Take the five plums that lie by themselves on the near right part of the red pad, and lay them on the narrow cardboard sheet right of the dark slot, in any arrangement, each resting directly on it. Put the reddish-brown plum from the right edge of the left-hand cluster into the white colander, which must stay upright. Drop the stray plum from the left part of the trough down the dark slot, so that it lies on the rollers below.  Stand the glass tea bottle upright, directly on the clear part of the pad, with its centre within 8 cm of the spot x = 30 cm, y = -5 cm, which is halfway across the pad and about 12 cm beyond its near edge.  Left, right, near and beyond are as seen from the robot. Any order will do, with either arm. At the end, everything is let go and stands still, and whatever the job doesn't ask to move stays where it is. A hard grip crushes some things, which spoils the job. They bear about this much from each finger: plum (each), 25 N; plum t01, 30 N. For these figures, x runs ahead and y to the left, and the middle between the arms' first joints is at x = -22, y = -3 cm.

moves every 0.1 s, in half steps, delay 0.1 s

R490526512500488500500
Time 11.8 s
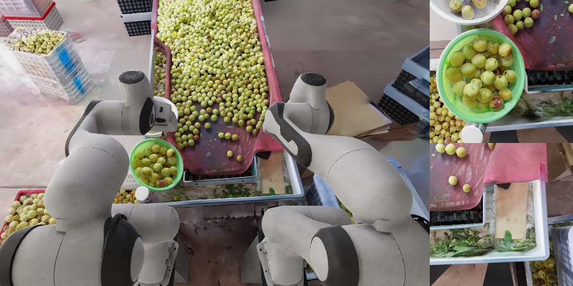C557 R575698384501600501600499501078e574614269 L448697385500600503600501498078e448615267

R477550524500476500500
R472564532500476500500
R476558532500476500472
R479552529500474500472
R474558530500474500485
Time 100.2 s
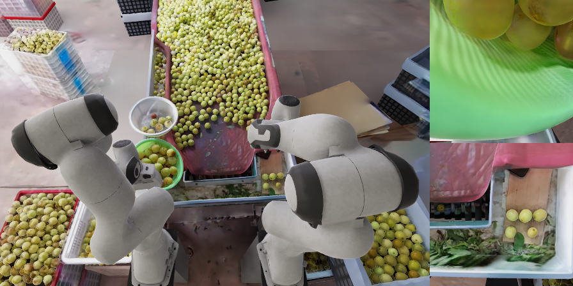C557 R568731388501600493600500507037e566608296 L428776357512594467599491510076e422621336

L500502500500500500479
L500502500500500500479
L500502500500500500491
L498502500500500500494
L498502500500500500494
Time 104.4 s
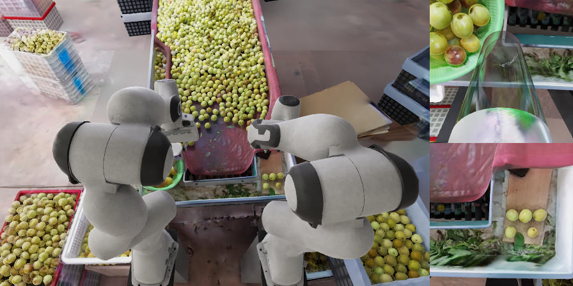C557 R568731388501600493600500507037e566608296 L470728387507588454599498511062e456610316

L552506548
L553508546
L553508544
L553506546
L553504546
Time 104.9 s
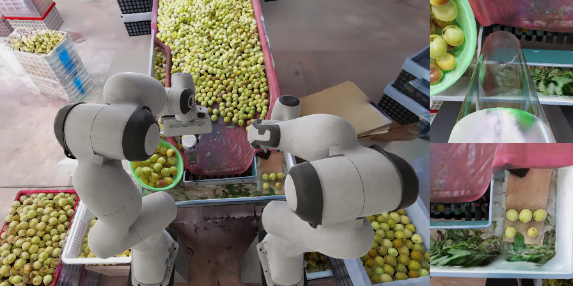C557 R568731388501600493600500507037e566608296 L483731399507588454599498511062e448614331

L553506546
L551508546
L551510546
L551516546
L549522543
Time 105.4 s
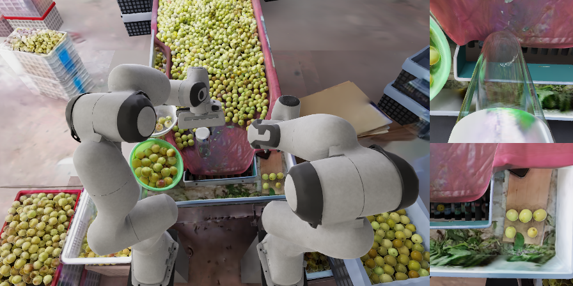C557 R568731388501600493600500507037e566608296 L497734411507588454599498511062e445622347

L549526543
L544532540
L540538538
L535548531
L533552530
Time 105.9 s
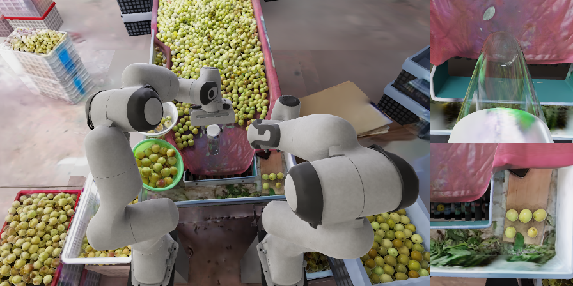C557 R568731388501600493600500507037e566608296 L508745420507588453599498511062e447634361

L526556523
L521558520
L516554515
L510532512
L507524507
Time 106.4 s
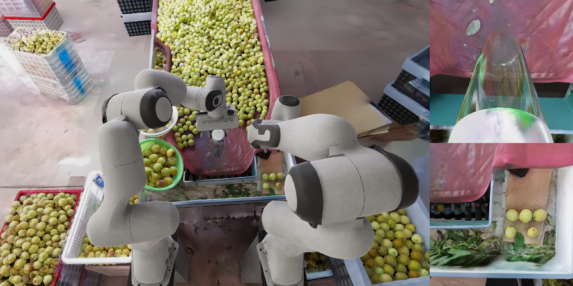C557 R568731388501600493600500507037e566608296 L513760424507588453599498511062e450645369

L503522505
L506528503
L506524503
L506514503
L504508503
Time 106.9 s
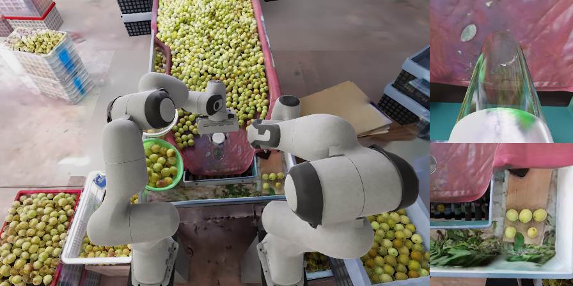C557 R568731388501600493600500507037e566608296 L513767425507588453599498511062e451649372

L504510503
L504510503
L504510503
L504508503
L504508503
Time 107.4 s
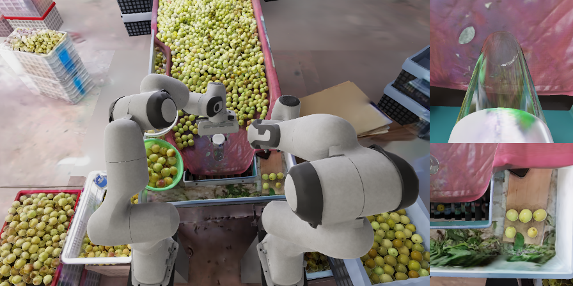C557 R568731388501600493600500507037e566608296 L513769425506588453599498511062e452651373

L504508501
L504506501
L504506501
L504508501
L504508501
L504506501
L504506501
L504508501500500500517
L504506501500500500517
L504506501500500500513
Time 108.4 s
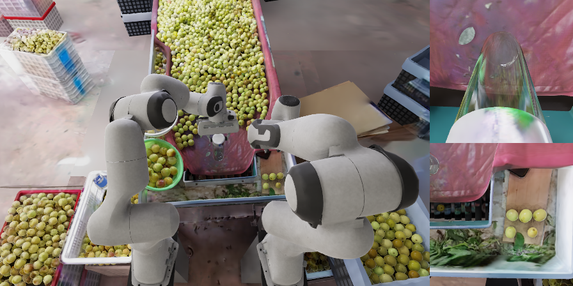C557 R568731388501600493600500507037e566608296 L514771425506588453599499511080e452651373

hold
L498496500
L498498498
hold
hold
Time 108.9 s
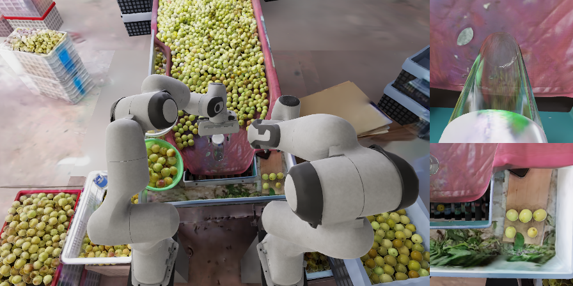C557 R568731388501600493600500507037e566608296 L514770425506588453599499511077e452651373

L500480498
L500462498
L500446498
L500448500
L492436488
L483418479
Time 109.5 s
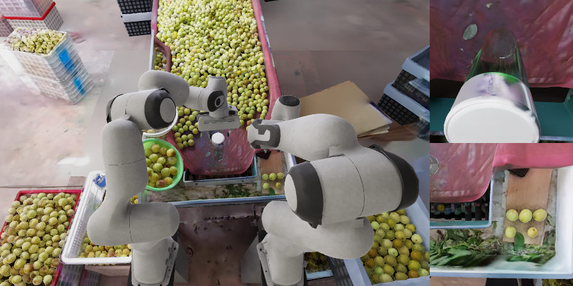C557 R568731388501600493600500507037e566608296 L513758425506588453599499511077e451642367

L470400462
L464402453
L461408448
L462408451
L479444472
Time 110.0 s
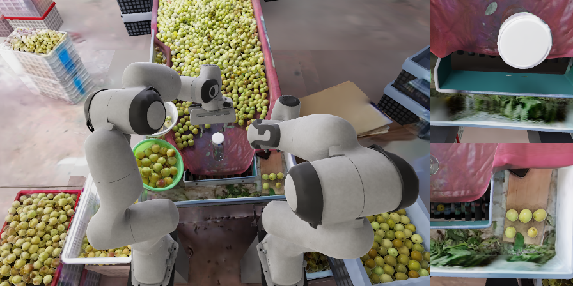C557 R568731388501600493600500507037e566608296 L504732414506588453599499511077e449627353

L496484491
L506514501
L503508505
L501496504
hold
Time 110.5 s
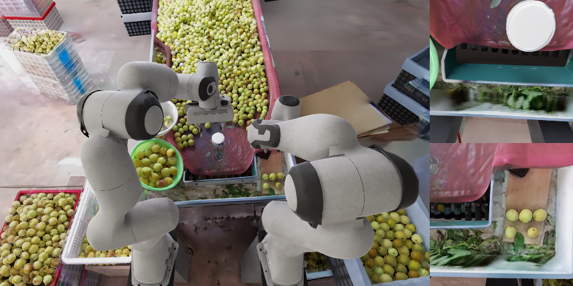C557 R568731388501600493600500507037e566608296 L503730413506588453599499511077e448622348

hold
hold
hold
hold
hold
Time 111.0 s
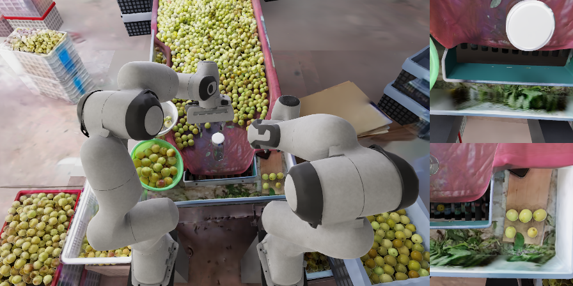C557 R568731388501600493600500507037e566608296 L504730413506588453599499511077e449622348

hold
hold
hold
hold
hold
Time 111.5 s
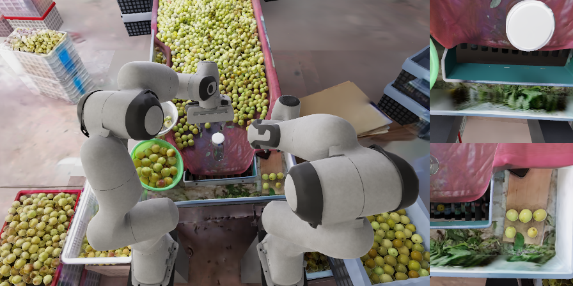C557 R568731388501600493600500507037e566608296 L504730413506588453599499511077e449622348

hold
hold
hold
hold
hold
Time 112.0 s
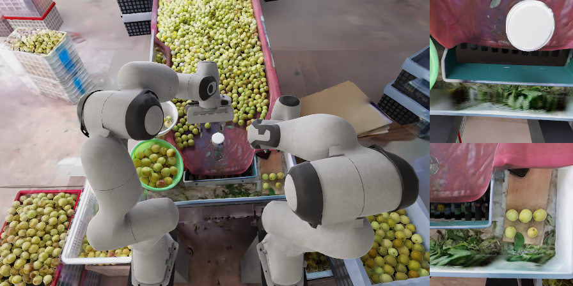C557 R568731388501600493600500507037e566608296 L504730413506588453599499511077e449622348

done
